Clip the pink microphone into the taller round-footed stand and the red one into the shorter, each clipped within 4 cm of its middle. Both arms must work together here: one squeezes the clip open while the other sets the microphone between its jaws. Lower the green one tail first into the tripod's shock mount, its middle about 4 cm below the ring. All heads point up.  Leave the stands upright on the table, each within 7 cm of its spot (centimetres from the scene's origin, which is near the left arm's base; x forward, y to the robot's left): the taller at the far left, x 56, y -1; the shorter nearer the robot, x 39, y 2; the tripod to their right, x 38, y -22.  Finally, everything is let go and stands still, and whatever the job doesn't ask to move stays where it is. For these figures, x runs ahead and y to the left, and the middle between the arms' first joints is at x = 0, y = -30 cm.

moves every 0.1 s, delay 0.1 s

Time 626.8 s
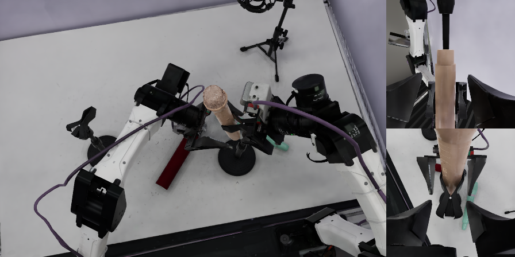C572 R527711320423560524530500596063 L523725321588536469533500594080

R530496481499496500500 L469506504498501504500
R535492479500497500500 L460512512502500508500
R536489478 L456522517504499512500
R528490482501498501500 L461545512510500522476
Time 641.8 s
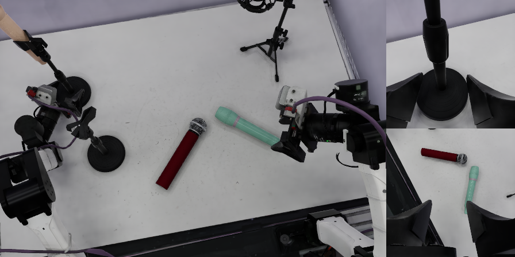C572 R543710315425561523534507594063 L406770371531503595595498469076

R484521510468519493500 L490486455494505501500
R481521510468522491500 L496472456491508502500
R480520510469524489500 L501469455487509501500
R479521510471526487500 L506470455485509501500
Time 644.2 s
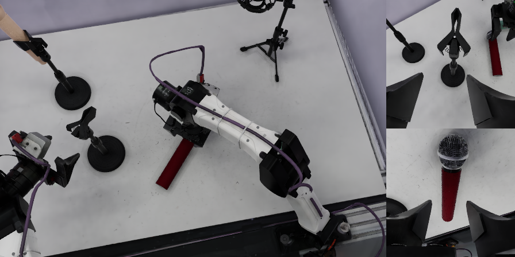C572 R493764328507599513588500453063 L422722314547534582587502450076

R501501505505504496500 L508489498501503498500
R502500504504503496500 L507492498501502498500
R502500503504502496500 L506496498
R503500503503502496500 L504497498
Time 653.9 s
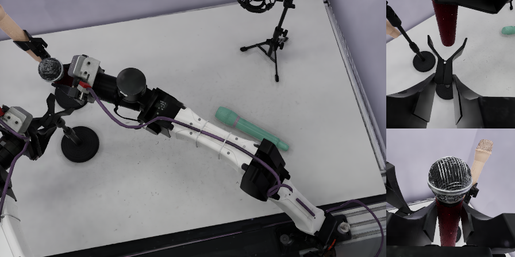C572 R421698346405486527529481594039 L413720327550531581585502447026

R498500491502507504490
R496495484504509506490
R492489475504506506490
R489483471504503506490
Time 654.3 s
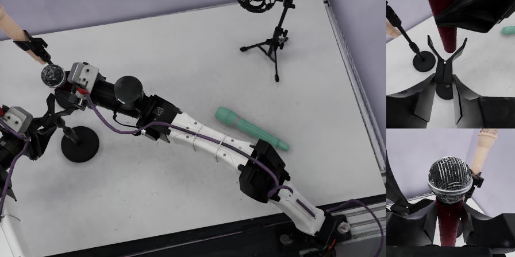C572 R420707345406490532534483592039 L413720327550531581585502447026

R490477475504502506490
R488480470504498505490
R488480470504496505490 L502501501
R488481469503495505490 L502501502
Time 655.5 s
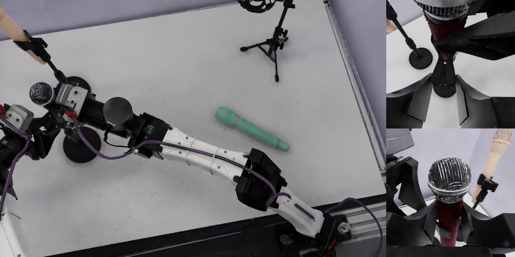C572 R416706336406488533535481592039 L414723327550534580585496448037

R502486500502500504490 L500486503506501504526
R502486500502500504490 L497481505509501505519
R501486499502500503490 L496480505509501505513
R501487499502500503490 L496481505509501505500
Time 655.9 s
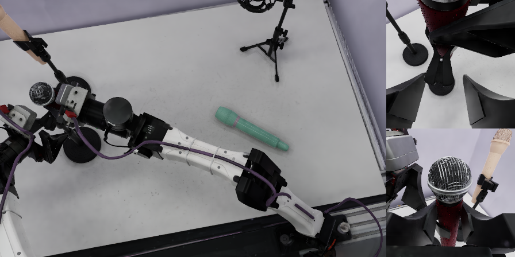C572 R416705336406488533535481592039 L415726327551536578585493448063

R501487499502500503490 L497482505508501505500
R501489500501500503490 L497484504507501504500
R501491500 L498487503505501503500
R501492500 L498492502503501502500
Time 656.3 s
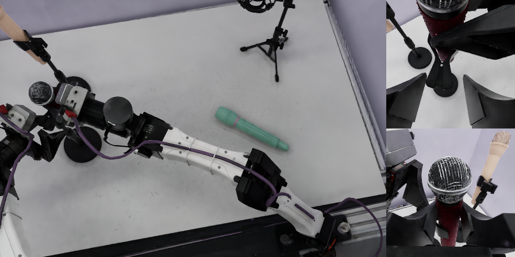C572 R416704336406487533535481592039 L414722328550534580585498448064

R501494500 L499497500
R501495500
R501495500 L500502499
R501495499 L500502499
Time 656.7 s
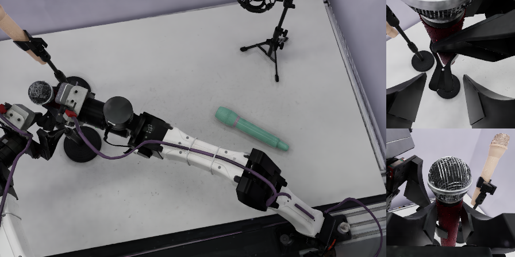C572 R416703336407486533535481592039 L414720328550532580585501447064

R501496500 L500502499
R501496500 L500503499
R501497500 L500503499
R501498500 L501502499
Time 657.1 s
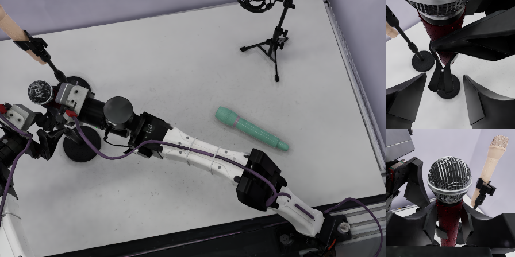C572 R416703336407485533535481592039 L414720328550532580585501447064

L500502499
L500502500
hold
hold
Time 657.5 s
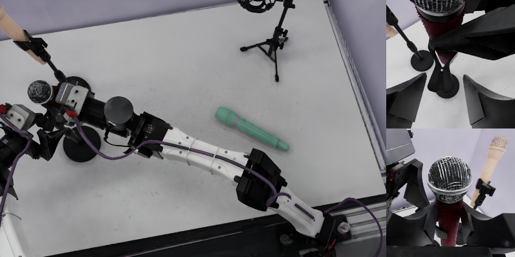C572 R416702336407485533535481592039 L414721328550533580585500447064

hold
R500500499500500500540
R501500500500500500540
R501500499500500500538
R498518501498500494505
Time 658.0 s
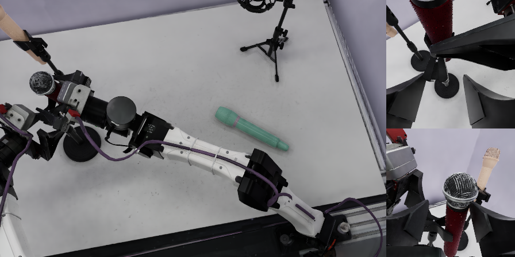C572 R417694335408476532537480591076 L414720328550533580585500447064

R491542503495500489500 L501502500
R486558506494500485500 L501502499
R489559505494500485500 L500502494499501499500
R492556504494500486500 L498503488
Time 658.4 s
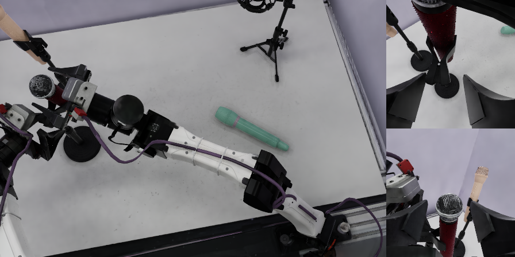C572 R419686334410470532538480590078 L414721328550533580585500447064

R502552500495500488500 L495503480499502499500
R512543497496500490500 L491501473
R525537491496499490500 L490497469499502499500
R536516486497499492500 L491491469499502499500
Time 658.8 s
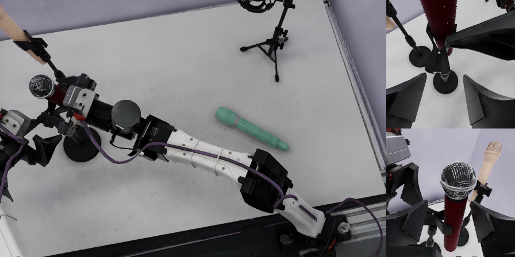C572 R419704334407483533536481591078 L411722324551534579585498447064

R547514490494499486500 L495477475500502499500
R551524497491499479500 L498469481500501499500
R555541507487501472500 L501473488501501499500
R557564512484503465500 L501480492501501499500
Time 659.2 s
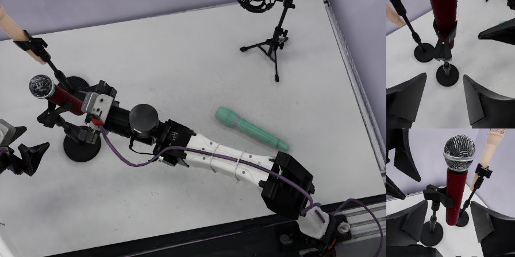C572 R431706332406493533533481592078 L407715318549534580585501447064

R559578513482504461500 L501493495
R562583510482504460500 L500498497
R567579507482504461500 L500501498
R573573504482504462500 L500502498
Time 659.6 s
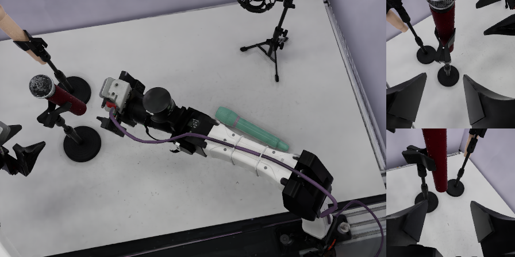C572 R447719338410523537534484593078 L407711317550533580585501447064

R577566502483505463500 L501501498
R579562500483505464500 L501500498
R582561497482505465500 L501500498
R585562495481505465500 L501500498
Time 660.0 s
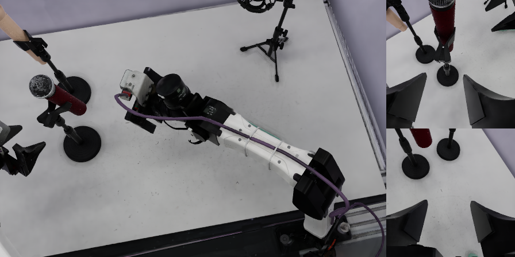C572 R465732343423551538537486592078 L407711317550533580585500447064

R588560493481505465500
R590557491480505465500
R592553488480505465500
R593550485480505465500
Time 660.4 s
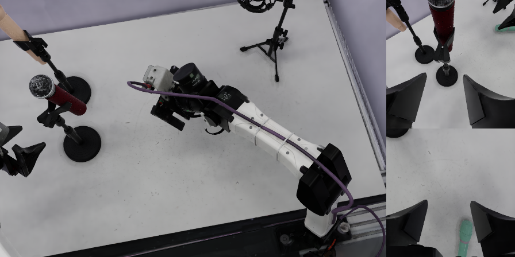C572 R486744347442573534540489591078 L407711317551533580585500447064

R594548483479505466500
R595548481478505466500
R595548478476504466500
R595549476474504466500
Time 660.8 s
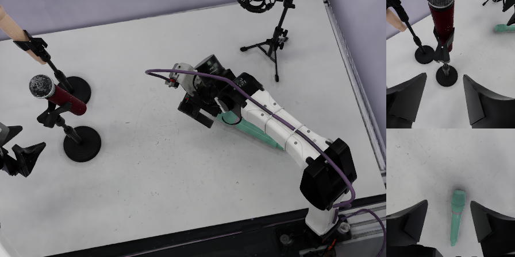C572 R509752348463588528545490589078 L407711317551533580585500447064

R585547474474503469500
R576545473475502472500
R558537472478501478500
R544528473482500484500
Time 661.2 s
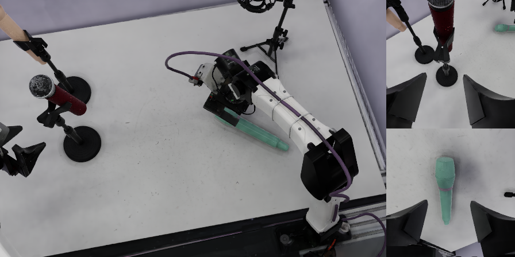C572 R529760349484597518550492587078 L407711317551533580585500447064

R530521474485499488500
R523518475486499490500
R519516475487498490500
R518516476487499491500
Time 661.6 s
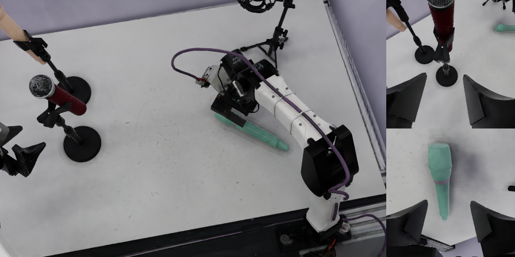C572 R533762349488598514550493586078 L407711317551533580585500447064

R518515476487499491500
R518516476487499491500
R517514477488499492500
R514510481490499493500
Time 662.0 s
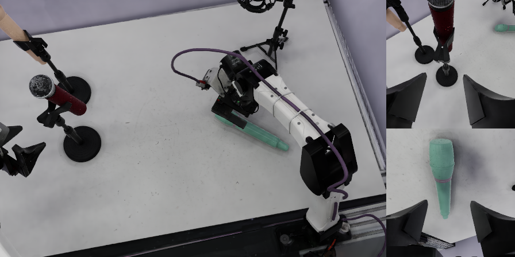C572 R535764347491599510549496587078 L407711317551533580585500447064

R510503487494500496500
R505499493497500498500
R502498497
R501498499
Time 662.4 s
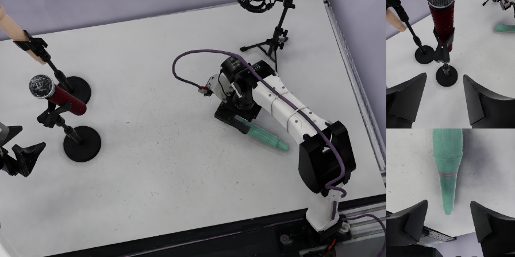C572 R538766343495600503549499587078 L407711317551533580585500447064

hold
R499499501
R499498501
R499499501
R499499501
R498498501
R498498502
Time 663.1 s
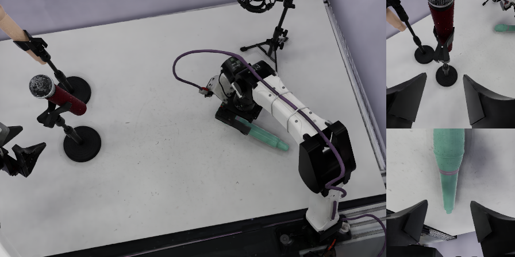C572 R538767342496600502549500587078 L407711317551533580585499447064

R499498502
R499498501
R497503504502500501500
R496507506503500502500
R495519507504500502500
R495528507504500502500
R496535505503500502500
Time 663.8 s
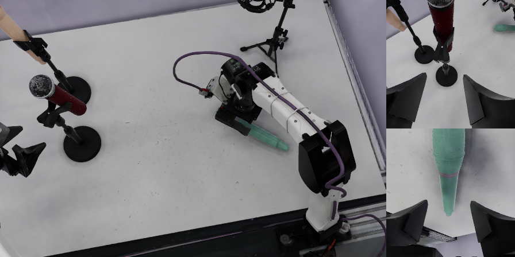C572 R538771342496600503549500587078 L407711317551533580585499447064

R497537505503500502500
R497532504502500501500
R498528502500500500500
R498519503500500500494
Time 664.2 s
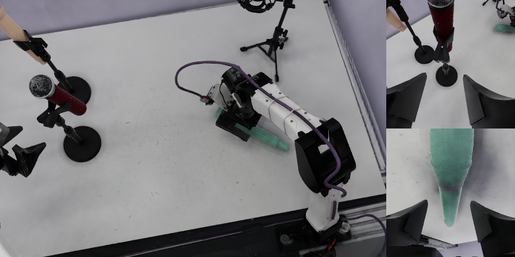C572 R539778341495600503549499587078 L407711317551533580585499447064

R499514502499500500494
R499511501499500499488
R499510501499500499492
R499510501499500499494
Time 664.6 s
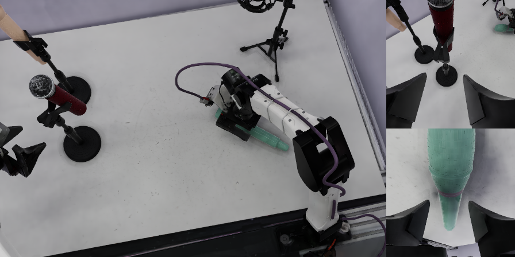C572 R539780341495600504549499587068 L407711317551533580585499447064

R499509501
R499509501
R499508501
R499505501500500500492
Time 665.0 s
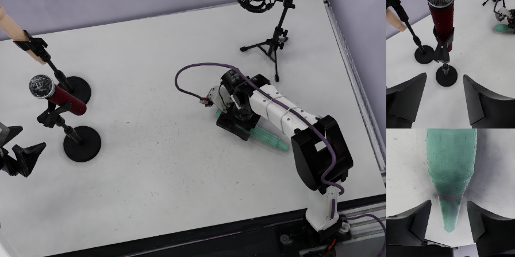C572 R539781341496600503549500587065 L407711317551533580585499447064

R499501501501500500492
R499500501501500501494
hold
hold
